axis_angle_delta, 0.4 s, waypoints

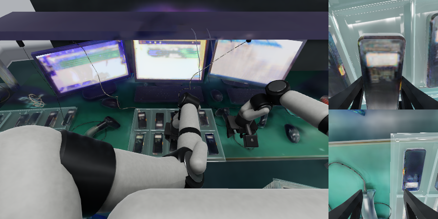R 466 -243 124, 0 0 -100, 1 100 0, 52. L 487 5 47, -1 1 -100, -15 -99 -1, 45. Base. Camera 63 61 695, 70 0 -72, 0 -100 0

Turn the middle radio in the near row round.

right position: 0.1 0.0 0.0; rotation: 0.24 0.84 0.49 0.9; gripper: 5.2
left position: 0.1 -0.4 -0.3; rotation: -0.29 -0.15 0.95 2.1; gripper: 0.0
base: 0.0 0.0 0.1
